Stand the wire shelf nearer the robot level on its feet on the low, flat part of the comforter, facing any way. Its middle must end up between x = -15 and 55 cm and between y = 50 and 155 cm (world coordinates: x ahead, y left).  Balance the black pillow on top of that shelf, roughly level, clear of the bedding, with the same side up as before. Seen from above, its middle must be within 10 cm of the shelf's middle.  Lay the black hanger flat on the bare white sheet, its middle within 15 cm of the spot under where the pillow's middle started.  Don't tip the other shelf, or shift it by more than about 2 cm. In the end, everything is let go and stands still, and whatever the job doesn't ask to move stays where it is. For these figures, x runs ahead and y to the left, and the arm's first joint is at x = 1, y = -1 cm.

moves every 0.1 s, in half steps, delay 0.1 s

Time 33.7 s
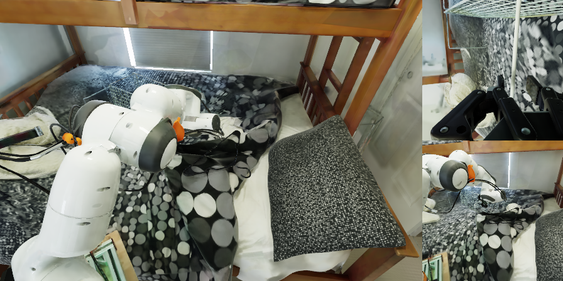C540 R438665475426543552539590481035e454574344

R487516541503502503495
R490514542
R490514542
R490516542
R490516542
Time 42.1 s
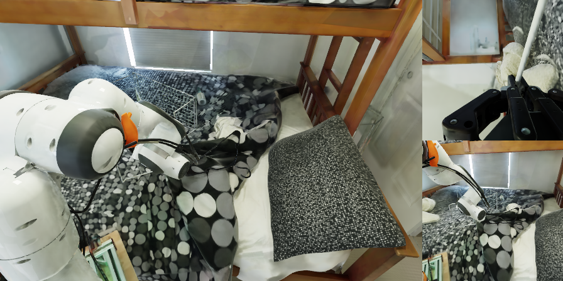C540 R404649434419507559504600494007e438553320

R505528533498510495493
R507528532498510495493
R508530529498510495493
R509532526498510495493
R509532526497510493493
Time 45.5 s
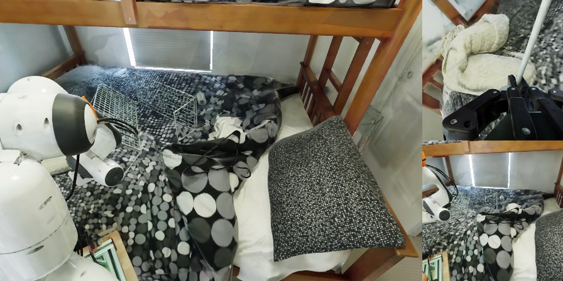C540 R352668425425529560563561549007e423553323

R483548470518476457493
R505534482515474459493
R530526489512472458493
R547522493512472458493
R560528493517474458493
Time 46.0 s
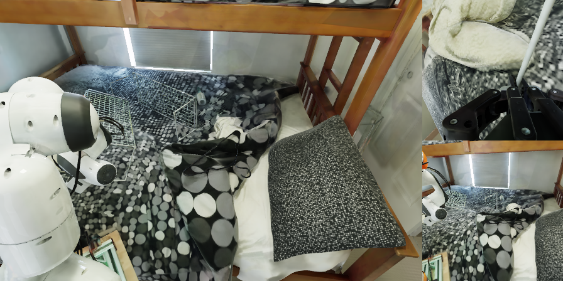C540 R349678419426544551567539563007e422554327

R571534493518476457493
R575544491522480460493
R573546492521486463493
R567544493521490469493
R549524496515494480493
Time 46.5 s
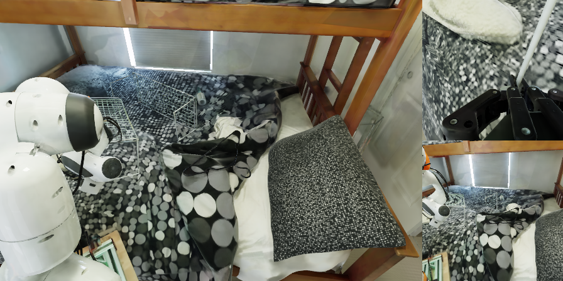C540 R359687417433558546566517574007e423555329

R538518497513498485493
R531514497513500490493
R529514496512500493493
R526512495510500493493
R526510495511502495493
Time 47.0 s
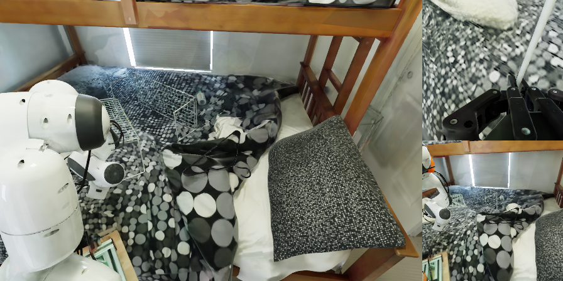C540 R364694416437561548564507576007e424557332

R521506497510502498493
R518504496509502500493
R516502497508502503493
R514502496509502505493
R510498498509502505493
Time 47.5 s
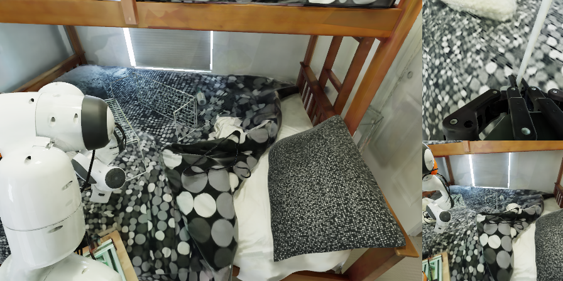C540 R366698415439562549564503577007e425559335

R508492499507502506493
R509486500507502506493
R509484500506502504493
R509482500506502504493
R509482500506502504493
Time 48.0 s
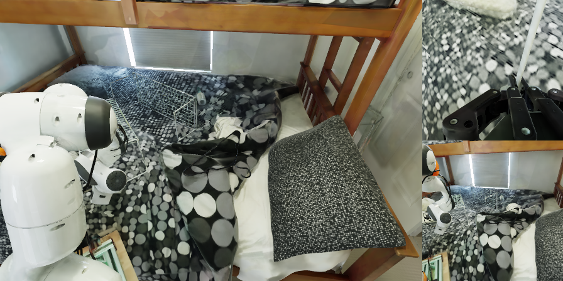C540 R366699415438561549564503577007e426560336

R509482500506502504493
R509482500506502504493
R509482500
R506484499
R501488497
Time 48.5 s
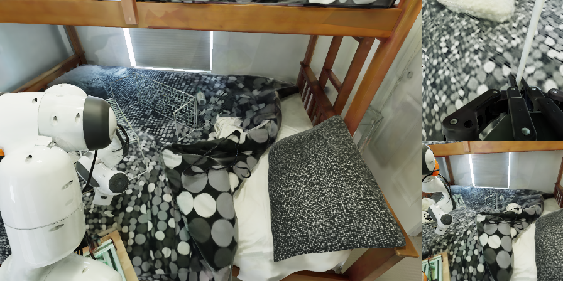C540 R367698416437559551565502576007e426559335

R498492496
R498498495
R497502493
R498506495
R496506495497500499533
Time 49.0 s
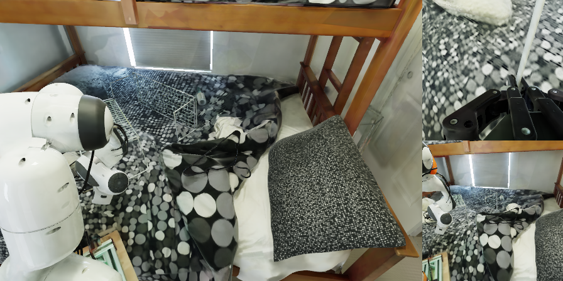C540 R368696416438558552565501576007e425558333

R496506495497500499533
R496506495497500499532
R498506496497500499522
R501506497497500499513
R502506499
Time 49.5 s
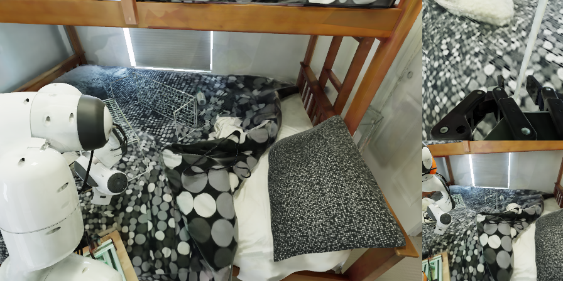C540 R367696415437558552565501576038e425558333

R503506501
R503506501
R503506501
R503506501
R503506501
R501504502
R501504502
R512492493
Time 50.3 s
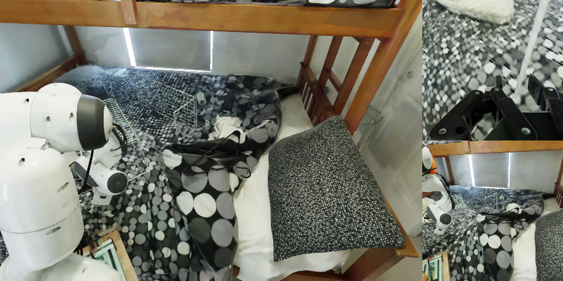C540 R367697415438559552565501576040e425558333

R525478482
R549456461
R569432444
R558434448
R535442461
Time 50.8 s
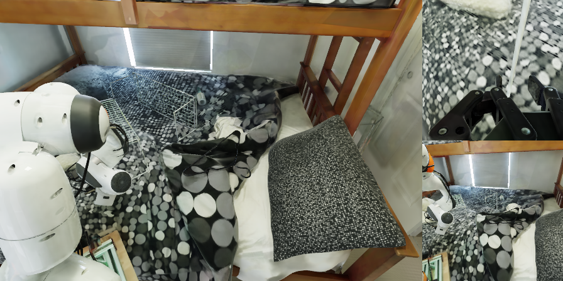C540 R374695412439561551565503576040e425555329

R511458471504498505500
R497472479504496505500
R494482485502496505500
R493484490503496507500
R497486493502498505500
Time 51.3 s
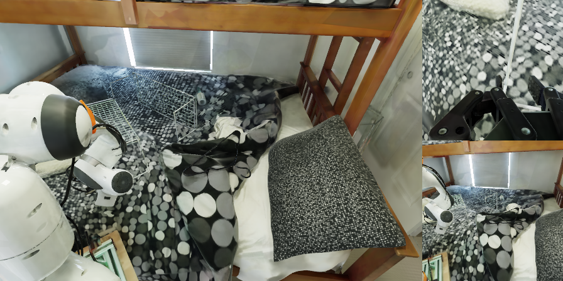C540 R377690408439560551565502576040e423551319

R501490497
R502492499
R501496502
hold
hold
